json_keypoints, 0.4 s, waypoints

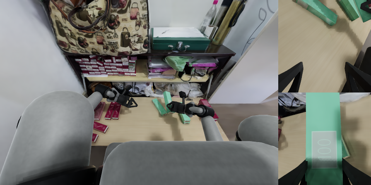R 483 -162 143, 62 44 -65, 10 -87 -49, 43. L 479 102 169, 9 -75 -66, -63 -55 55, 65. Base. Camera 65 61 718, 70 0 -72, 0 -100 0
{"right": {"points": [408.6, -214.3, 220.7, 479.9, -134.4, 158.2, 486.2, -188.7, 127.3]}, "left": {"points": [468.3, 192.2, 248.3, 452.1, 78.9, 192.5, 505.3, 126.1, 146.0]}, "base": [0.0, 0.0, 0.000]}

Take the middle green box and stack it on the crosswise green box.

{"right": {"points": [409.6, -217.9, 223.2, 481.1, -145.0, 154.0, 485.9, -195.9, 128.8]}, "left": {"points": [462.3, 233.2, 242.7, 434.9, 125.2, 180.5, 497.4, 168.6, 138.4]}}
